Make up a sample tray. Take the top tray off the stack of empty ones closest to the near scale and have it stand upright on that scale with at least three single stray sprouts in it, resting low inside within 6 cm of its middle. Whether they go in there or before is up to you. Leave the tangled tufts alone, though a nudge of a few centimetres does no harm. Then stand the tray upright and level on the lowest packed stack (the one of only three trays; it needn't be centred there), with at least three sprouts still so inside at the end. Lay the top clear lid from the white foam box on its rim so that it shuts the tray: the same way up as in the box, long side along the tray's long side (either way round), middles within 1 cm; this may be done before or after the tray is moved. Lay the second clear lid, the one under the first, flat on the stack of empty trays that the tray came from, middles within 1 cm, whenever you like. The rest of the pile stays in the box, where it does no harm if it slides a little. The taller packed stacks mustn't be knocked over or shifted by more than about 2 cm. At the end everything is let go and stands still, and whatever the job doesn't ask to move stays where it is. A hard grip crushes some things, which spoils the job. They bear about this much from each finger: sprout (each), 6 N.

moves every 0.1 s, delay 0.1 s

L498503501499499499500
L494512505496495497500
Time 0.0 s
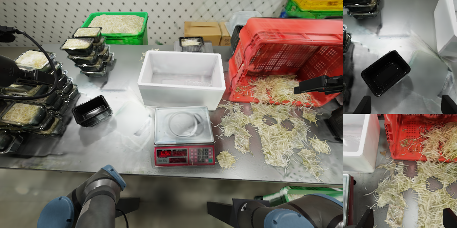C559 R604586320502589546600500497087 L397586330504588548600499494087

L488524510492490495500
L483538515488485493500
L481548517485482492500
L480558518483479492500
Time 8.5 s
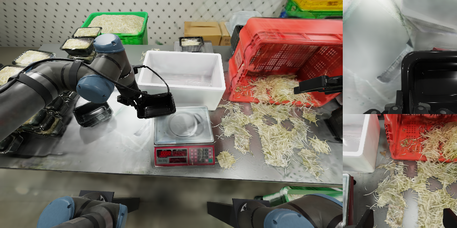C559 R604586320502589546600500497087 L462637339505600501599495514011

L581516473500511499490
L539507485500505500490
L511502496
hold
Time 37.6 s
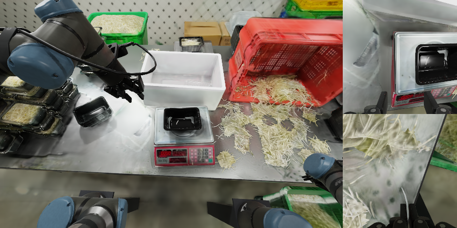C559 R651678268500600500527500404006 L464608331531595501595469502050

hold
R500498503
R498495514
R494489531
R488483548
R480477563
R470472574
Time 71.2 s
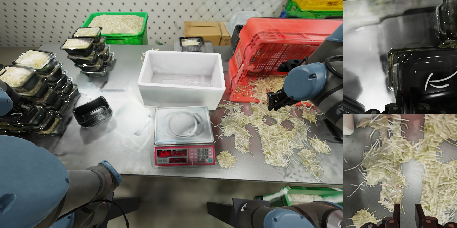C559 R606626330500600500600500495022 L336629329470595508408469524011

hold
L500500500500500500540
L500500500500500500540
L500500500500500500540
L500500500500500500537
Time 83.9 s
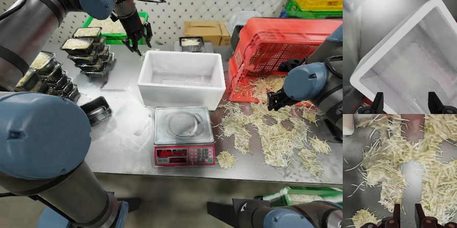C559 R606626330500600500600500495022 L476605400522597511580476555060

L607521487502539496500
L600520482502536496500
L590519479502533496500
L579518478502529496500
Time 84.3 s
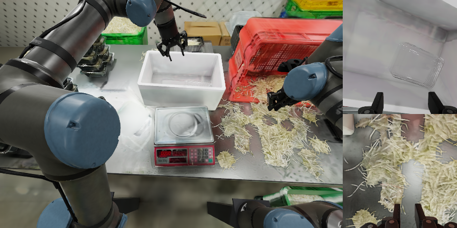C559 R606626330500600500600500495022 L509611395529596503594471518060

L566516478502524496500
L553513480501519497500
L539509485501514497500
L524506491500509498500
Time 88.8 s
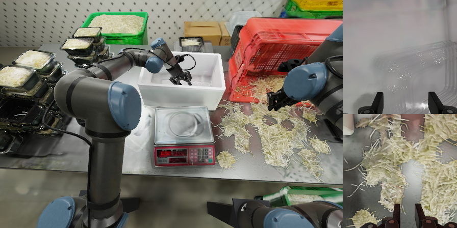C559 R606626330500600500600500495022 L522669402555582482578443475060

L501503500
hold
hold
hold
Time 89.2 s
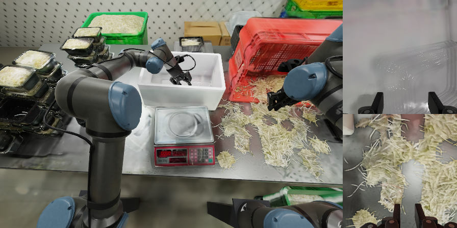C559 R606626330500600500600500495022 L522670402555582482578443475060

hold
L500501500
L500502500
L500503500
L500503499
L500502499
L499502499
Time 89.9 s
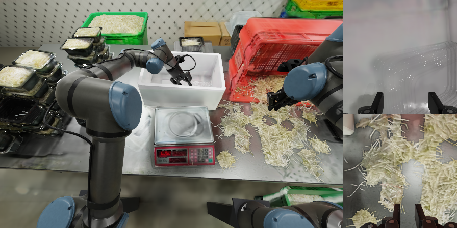C559 R606626330500600500600500495022 L522671402555582482578442475060

L499502499
L499502499
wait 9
L497502500
L494502501
L493502501
L492502501
L492502501
L492502502
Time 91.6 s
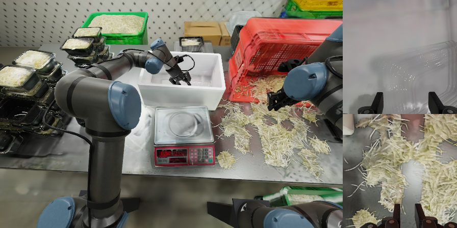C559 R606626330500600500600500495022 L521671402555582482578442475060

L494502501
L495501501
L494501501
L493501502
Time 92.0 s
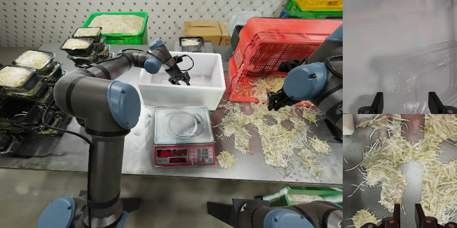C559 R606626330500600500600500495022 L520671403555582482578442475060

L493501501
L494501501
L494501501
L495501501
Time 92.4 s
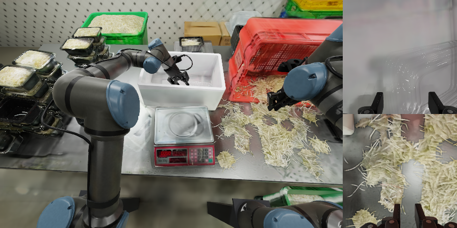C559 R606626330500600500600500495022 L518671403555582482578442475060

L495501501
L495501501
L494501501
L494501501
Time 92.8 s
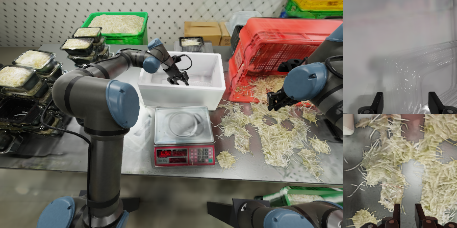C559 R606626330500600500600500495022 L517671403555582482578442475060

L494501501
L495501501
L494501501
L495501501
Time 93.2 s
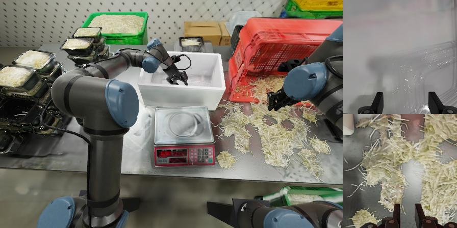C559 R606626330500600500600500495022 L516671404555582482578442475060

L495501501
L496501501
L496501501
L497501501
L497501500
L498501500
L498501500
L498501501
L498501500
L498501500
L498501500
L498501500
L498501500
L498501500
L499497500
L500494500
L500494499
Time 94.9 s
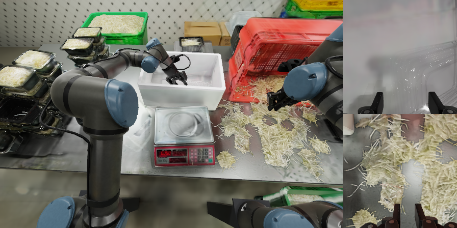C559 R606626330500600500600500495022 L516671404555582482578442475060

L502494500
L502494500501500500494
L503495500501500500494
L502495500501500500491
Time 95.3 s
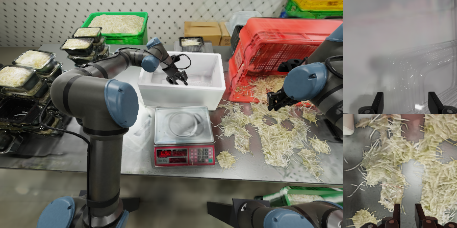C559 R606626330500600500600500495022 L516670403555582482578443475057

L503496500
L501496500500500500460
L501496500500500500460
L500497500500500500460
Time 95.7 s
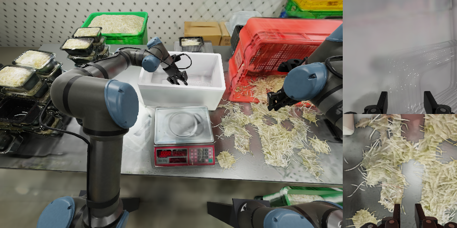C559 R606626330500600500600500495022 L517669403555582482578442475047

L499498501500500500460
L499498501500500500460
L500498501500500500460
hold
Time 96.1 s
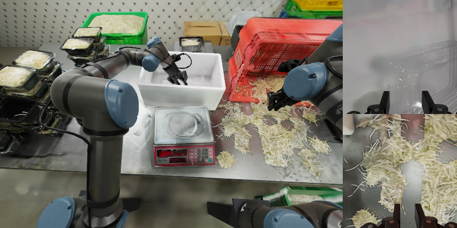C559 R606626330500600500600500495022 L517669403555582482578442475044

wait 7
L501494499
L502489499
L503483498
L505481499501500500460
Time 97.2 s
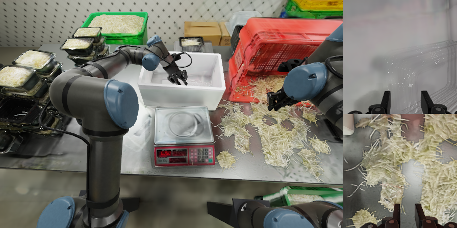C559 R606626330500600500600500495022 L517667403555582482578442476041

L504484499501500500461
L504485499501500500463
L504484498500500500464
L505481498500500500466
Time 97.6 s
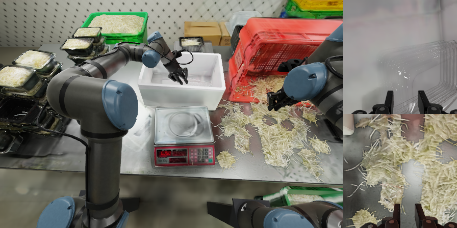C559 R606626330500600500600500495022 L518662403554582482578443475034

L505481499500500500467
L505483499500501499469
L506484498500501499471
L507483498501500499472
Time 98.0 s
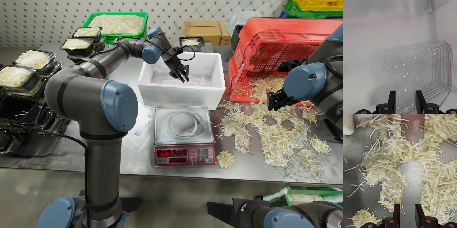C559 R606626330500600500600500495022 L520656402554582482578443475027

L507482498501500500473
L507481498501500500475
L507483497500500500476
L508483497500500500477
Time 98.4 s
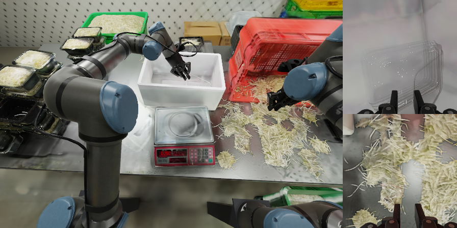C559 R606626330500600500600500495022 L522651402554582482578443475023

L506485498500500500478
L507485498500500499479
L508487497500500499480
L511484497501500499480
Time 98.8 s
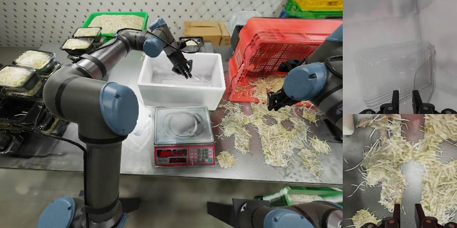C559 R606626330500600500600500495022 L524646401555582482578442476019

L511483497501500500481
L510483497500500500482
L510483497500500500483
L510484497500500500484
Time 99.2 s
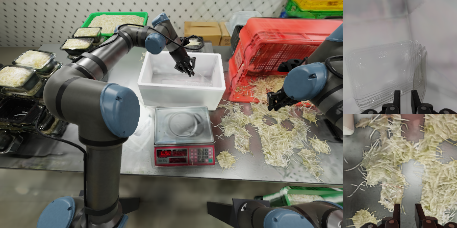C559 R606626330500600500600500495022 L528640400554582482578443475015

L509488497500500500485
L509487497500500499485
L510489496500500499486
L512487496
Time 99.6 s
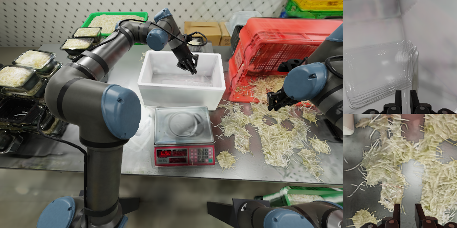C559 R606626330500600500600500495022 L530637399554582482578443475013

L513485496
L512486496
L512488496500500500489
L512488496500500500490
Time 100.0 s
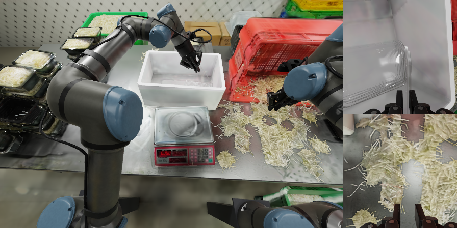C559 R606626330500600500600500495022 L534632398555582482578443475010

L511489497500500500490
L507494498
L503498499
hold
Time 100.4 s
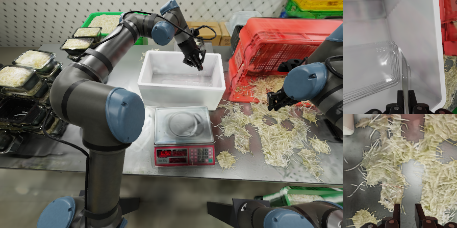C559 R606626330500600500600500495022 L538629397554582482578443475009

hold
L480464513500494497492
L439396532499483493492
L443401530499484493492
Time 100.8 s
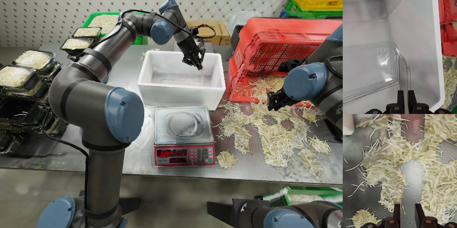C559 R606626330500600500600500495022 L534623399556581484578441479007

L445407521499485493493
L478462505499494497494
L482470505500495498494
L501496499
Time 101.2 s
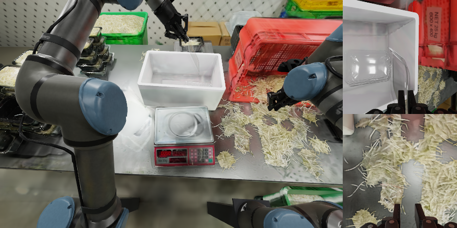C559 R606626330500600500600500495022 L516594407564577493576436492006

hold
L500498499
L500498499
hold
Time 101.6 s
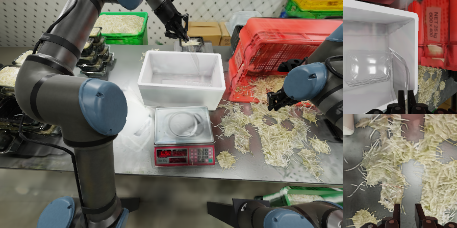C559 R606626330500600500600500495022 L517594406564577493576436492006

hold
L498498501501499500494
L489496503502497502494
L477492505505493505494
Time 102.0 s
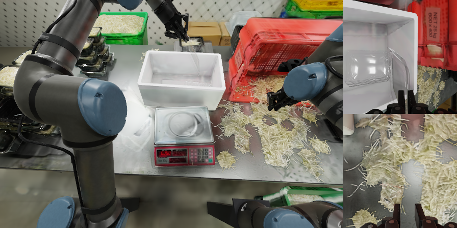C559 R606626330500600500600500495022 L516594406564577494577436492006

L463487508508489508494
L451483508511485510494
L440477508513481510494
L431474505515477511494
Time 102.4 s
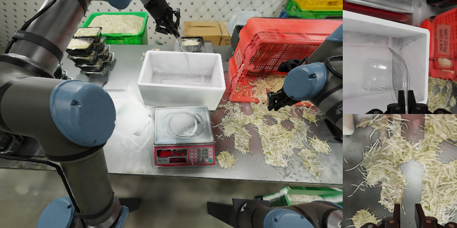C559 R606626330500600500600500495022 L503589409556582511583444497006

L424469502517473510494
L419466497519470510494
L415463490520468507494
L413462482521467506494
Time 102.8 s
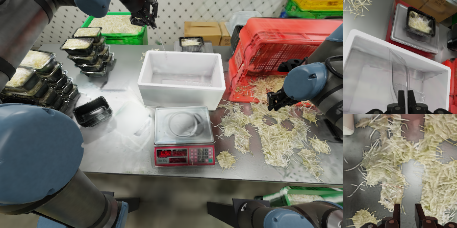C559 R606626330500600500600500495022 L472576409532581549587454518006

L414462474521467504494
L418463466522468502494
L424466461521470500494
L432469457521473499494
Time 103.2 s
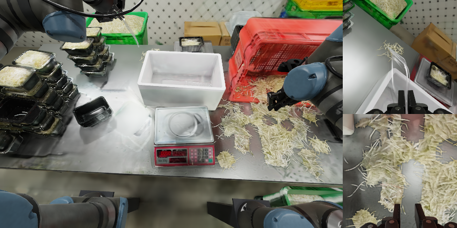C559 R606626330500600500600500495022 L445564400507567574579450537006

L442474458518476498494
L453481461516480498494
L465487470512485498494
L479493480508491499494
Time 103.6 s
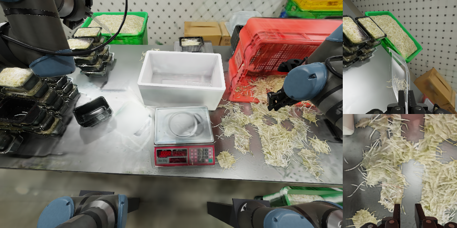C559 R606626330500600500600500495022 L425555385485549586565440545006

L490497492503496499494
L497500498
hold
hold
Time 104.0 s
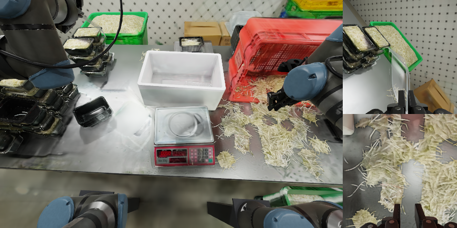C559 R606626330500600500600500495022 L421554381481545587562437546006

hold
L493503501501497499494
L474510500503490497494
L446520498507479494494
L419530490511469490494
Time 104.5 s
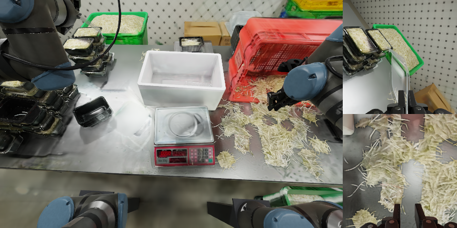C559 R606626330500600500600500495022 L416555381475543587557434549006

L401536478516461488494
L392540461520456487494
L392541443525453488494
L398541426528453489494
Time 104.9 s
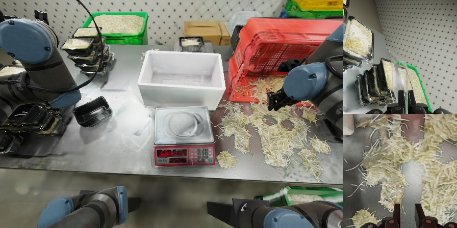C559 R606626330500600500600500495022 L381568372441532574521417552006

L411539414529456491494
L429534411528460493494
L448529416526467496494
L465522430521474498494
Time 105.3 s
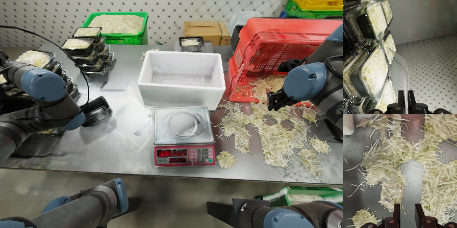C559 R606626330500600500600500495022 L351581342411519542490403522006

L480514454513484500494
L492506479506492500494
L498502495
hold
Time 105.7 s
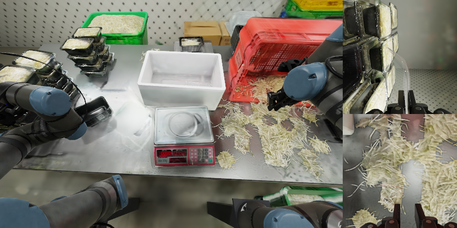C559 R606626330500600500600500495022 L344585327405514527487401504006

hold
hold
L497505498
L494509495
L491512493
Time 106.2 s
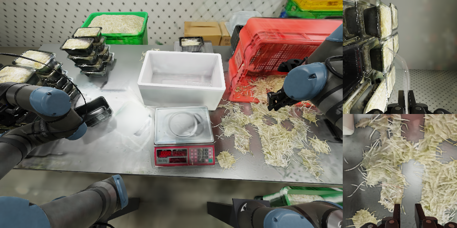C559 R606626330500600500600500495022 L343587326405514527487401503006

L490512493499499500494
L490513493
L492511494
L494512497500499500494
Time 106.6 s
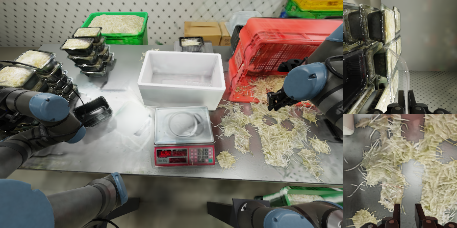C559 R606626330500600500600500495022 L340591324404514526487401504006

L495513501
L495516502
L496515501
L496513501500499500494
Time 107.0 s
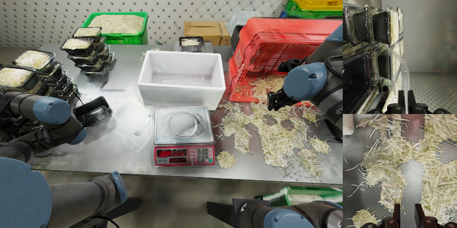C559 R606626330500600500600500495022 L338595324404514525487401504006

L496512501
L496511501
L498507501
L499506502
